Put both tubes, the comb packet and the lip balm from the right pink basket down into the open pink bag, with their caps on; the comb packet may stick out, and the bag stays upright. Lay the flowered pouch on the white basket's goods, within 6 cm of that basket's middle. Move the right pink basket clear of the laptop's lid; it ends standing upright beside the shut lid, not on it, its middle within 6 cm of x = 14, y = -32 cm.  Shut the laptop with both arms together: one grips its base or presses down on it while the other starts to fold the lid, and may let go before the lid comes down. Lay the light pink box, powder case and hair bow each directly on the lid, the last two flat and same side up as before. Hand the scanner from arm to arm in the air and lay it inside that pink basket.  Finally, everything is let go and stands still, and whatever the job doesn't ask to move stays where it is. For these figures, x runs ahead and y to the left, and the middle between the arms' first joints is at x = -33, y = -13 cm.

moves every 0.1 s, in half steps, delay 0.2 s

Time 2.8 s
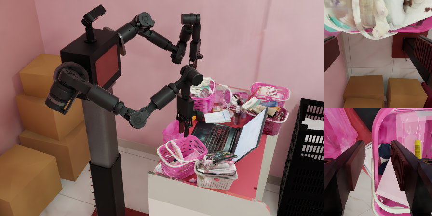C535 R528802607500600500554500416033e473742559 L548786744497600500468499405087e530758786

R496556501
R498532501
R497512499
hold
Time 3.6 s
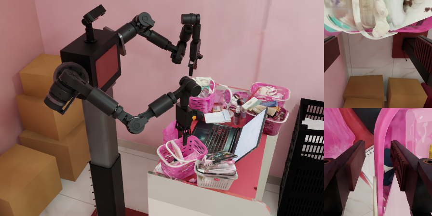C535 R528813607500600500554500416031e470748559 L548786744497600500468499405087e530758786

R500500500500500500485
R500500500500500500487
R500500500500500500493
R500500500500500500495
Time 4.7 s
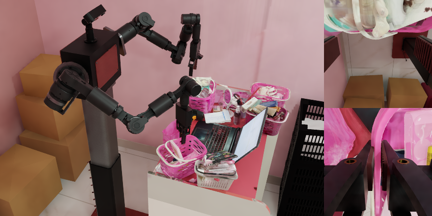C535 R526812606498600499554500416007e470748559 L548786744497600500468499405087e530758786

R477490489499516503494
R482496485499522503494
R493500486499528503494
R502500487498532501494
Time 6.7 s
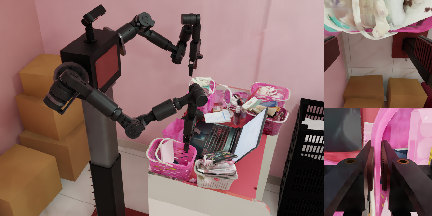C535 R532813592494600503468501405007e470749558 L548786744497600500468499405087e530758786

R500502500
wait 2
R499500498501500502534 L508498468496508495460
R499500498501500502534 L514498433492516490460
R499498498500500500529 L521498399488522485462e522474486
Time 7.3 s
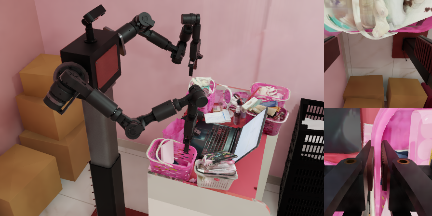C535 R532814591493600503468501405011e470749558 L549785743498600500466499406078e531757785

R500498500500500500510 L527496380488526483481e525470481
R500464500 L529494379489528481500
R500430500 L527494374487528481500
R512420498 L526496372485528482500
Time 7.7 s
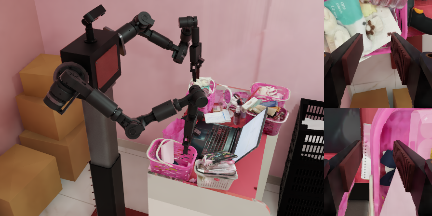C535 R531813591492600502468500405039e471747558 L554785720510599490449496414037e534754780

R523426492 L527496374485528482500
R543444485509490484500 L527494374487528481500
R560460478518480468500 L525494374487526481500
R588474460525474457500 L525502372485528482500
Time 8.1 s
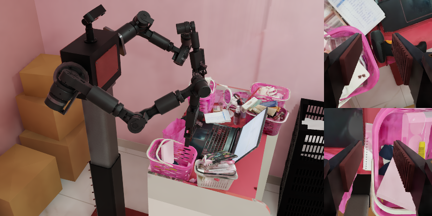C535 R536797591497600505472504404039e472743555 L560784693519595477432496427038e536754770

R610480452529470451500 L521510374485528482500
R618494445528474454500 L515524376486522486500
R618504443527476456500 L511534377486520490500
R616518444525480463500 L504548382487520492500
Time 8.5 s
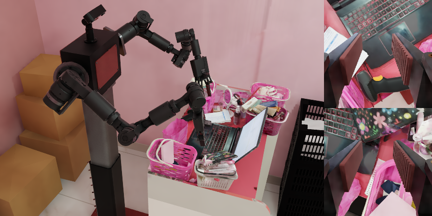C535 R558793583526593527500528404039e468748543 L565785667526589463419499442038e536755762

R615528446523482469500 L502556387487518494500
R591524459518486474500 L498564388488516496500
R570518469515492482500 L500564387487516494500
R537506485510496492500 L498564388487518494500
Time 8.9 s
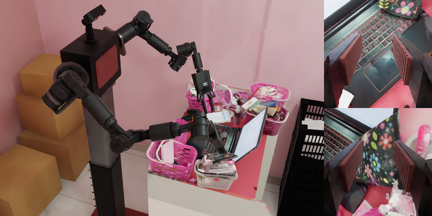C535 R580798573542579545524539411039e465749537 L566795642524584451411499454038e532759756

R511500496 L499564390487518494500
L500564400490514495500
L503564412490512497500
L507568430496506499500
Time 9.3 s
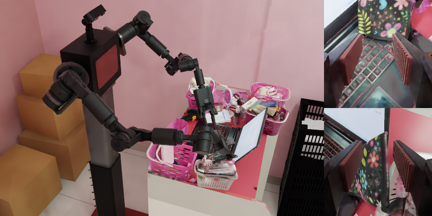C535 R585799571544575549526541413039e467747538 L567809620522578441406500465038e528763748

L512574445
L511568454
L509560461
L505532479
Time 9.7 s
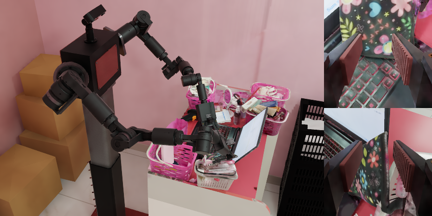C535 R585799571544575549527542413039e467747538 L570823608521576439405500468038e524764740

L500508494
hold
hold
hold
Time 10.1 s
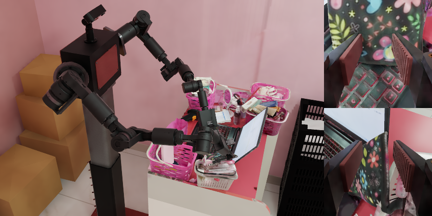C535 R585799571544575549527542413039e467747538 L570827605521577439405500468038e523764736

L499500498
L501502496
L501504496
L501504497
L501504497
L501504497
L499504498
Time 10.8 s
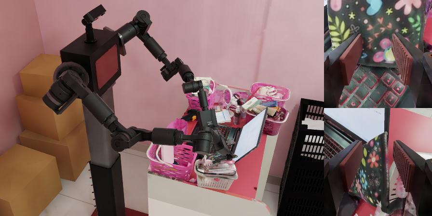C535 R585798571544575549527542413039e467747538 L571828605521577439405500468038e523764736

L499504498
L501504497
L501504497
L501504497
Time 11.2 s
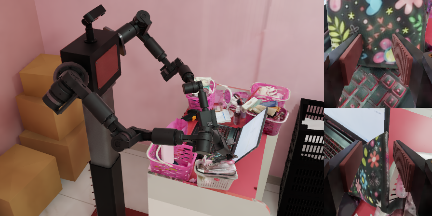C535 R585798571544575549527542413039e467747538 L571828604521576439405500468038e522764735

L500500500
L500500500
hold
hold
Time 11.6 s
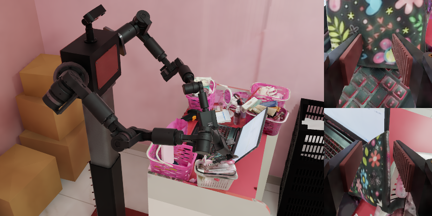C535 R585798571544575549527542413039e467747539 L571829604521576439405500468038e522764735

R512522515499500498507
R523544530499502498507
R522542531501502497506
R516536526
R516530522
R516528522
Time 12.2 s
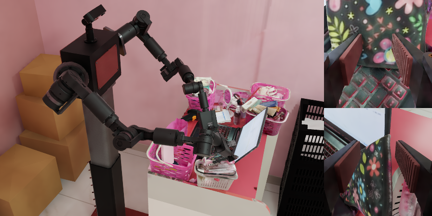C535 R590806575546574549527541413045e468747542 L571829604521576439405500468038e522764735

R516526520
R516526520
R509516514
R502506506
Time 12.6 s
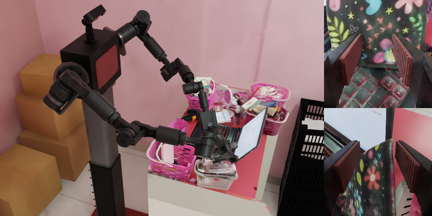C535 R593811579547573549527541413045e471744546 L571829604521576439405500468038e522764735

hold
hold
R500500500498500501495
R500500500498500501495
R500500500500500500493
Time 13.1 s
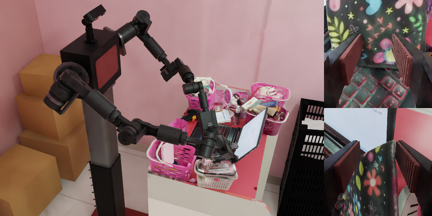C535 R593812580546574549526541413045e472743547 L571829604521576439405500468038e522764735

R500500500500500500493
R500500500500500500493
R500500500500500500493
R500500500500500500493
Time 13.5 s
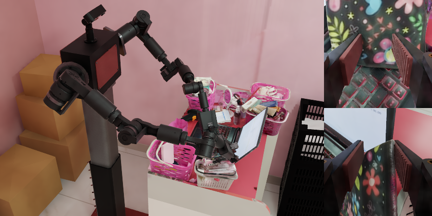C535 R594812579547574548526540412032e472743547 L571829604521576439405500468038e522764735

R500500500500500500493
R500500500501500502493
R500500500500500500493
R500498500500500500493
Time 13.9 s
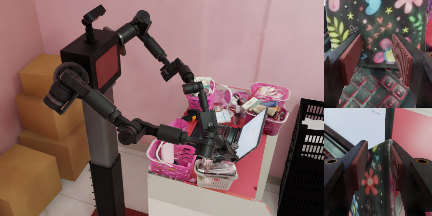C535 R594812579546574548526541412024e472743547 L571829604521576439405500468038e522764735

R500498500500500500493
R500502500500500500493
R498502501500500500495
R500500500500500500495
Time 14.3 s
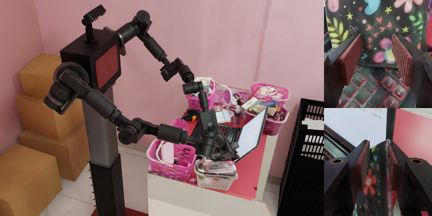C535 R594811579547574548526541413020e472742547 L571828604521576439405500468038e522764735

R500500500500500500506
R496488508 L499498503
R495476515 L499496504
R491470522 L498494507
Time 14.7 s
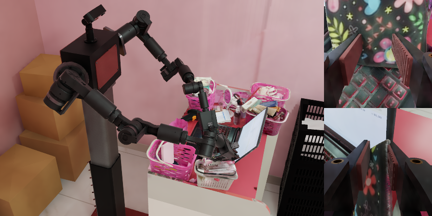C535 R594810580547574548526541412020e472743547 L571828604521576439405500468038e522764735

R490468527 L497494510
R492468531500498500506 L498496511
R490468531 L498496511
R489468534 L498496511
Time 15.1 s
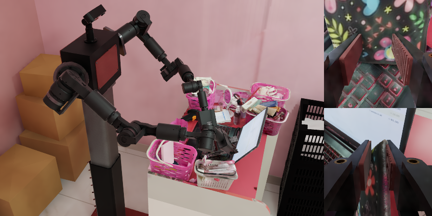C535 R592804585546574548526541413016e470746547 L569827605520576438405499468038e523764736

R488470538499500498506 L498496511
R493482522 L500498506
R498494507
R500500500500500500506
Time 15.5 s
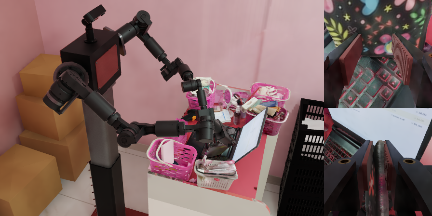C535 R590798591547574549527541413011e469748548 L568827606520576439405500469038e523765738

hold
hold
R500500500500500500506 L492470526500500500462
R500498500 L485442554500500500462
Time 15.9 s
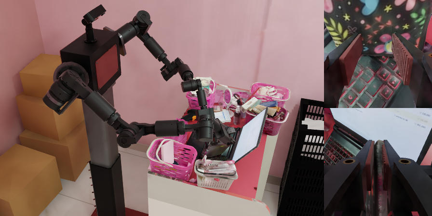C535 R590798591547574549527541413009e469749548 L568827606520576439405500469038e523765740

R485470493517510507500 L483430572500500500473
R467442486532520512500 L483430578500500500493
R458428472541526515506 L490454584508490504500
R454424466546528515500 L494478591513482508500
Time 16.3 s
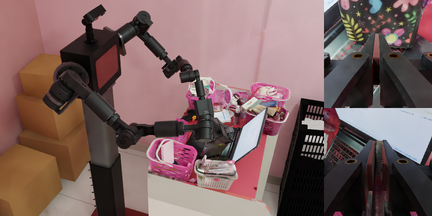C535 R586793591546571554518552417006e466752546 L565814619520577439405499469000e525765748

R454442448543528508500 L498500607520474510500
R458458434536528500500 L501514623526468514500
R457482415533530497500 L501520629529466515500
R458492405532528495500 L500520632529464517500
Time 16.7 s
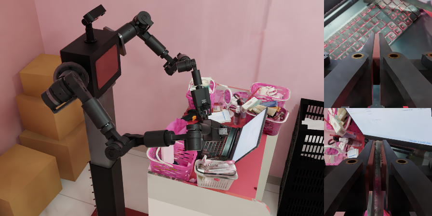C535 R577780582554555563498576435006e457763540 L564813642523586455413497451000e527765755

R458500400532528495500 L500524614527468516500
R460498400532530495500 L501528597524470515500
R463506401531532493500 L503544567513482508500
R465512402530532494500 L505558543
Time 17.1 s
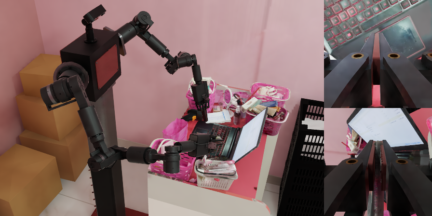C535 R569778563568538562490589456006e441776539 L564818666520595478428499430000e528765758

R473522406525530493500 L504570528
R480528409520532491500 L503574520
R484536414520532491500 L502544512
R486540418520532491500 L500514506
